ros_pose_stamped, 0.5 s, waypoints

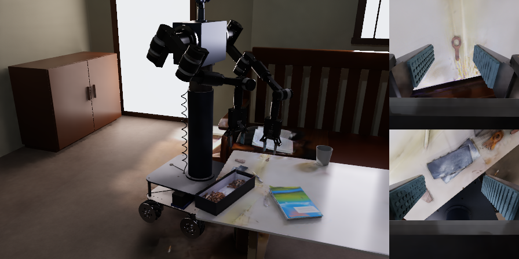R 355 -147 167, -1 0 -100, -50 -86 0, 76. L 472 89 65, -6 5 -100, -100 3 6, 55. Base. Camera 1048 -1779 894, -47 81 -34, 86 51 0
right_pose: {position: {x: 0.3555, y: -0.1468, z: 0.1668}, orientation: {x: -0.966, y: 0.260, z: 0.003, w: 0.000}}
right_gripper: {position: 0.0757}
left_pose: {position: {x: 0.4724, y: 0.0887, z: 0.0649}, orientation: {x: 0.696, y: -0.717, z: -0.038, w: 0.005}}
left_gripper: {position: 0.0547}
base: {forward: 0.0000, left: 0.0000, turn_left: 0.000}

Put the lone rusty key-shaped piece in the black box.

right_pose: {position: {x: 0.3554, y: -0.1403, z: 0.1590}, orientation: {x: -0.966, y: 0.260, z: 0.003, w: 0.000}}
right_gripper: {position: 0.0775}
left_pose: {position: {x: 0.4736, y: 0.0873, z: 0.0506}, orientation: {x: 0.724, y: -0.687, z: -0.058, w: 0.006}}
left_gripper: {position: 0.0570}
base: {forward: -0.0007, left: 0.0003, turn_left: 0.001}
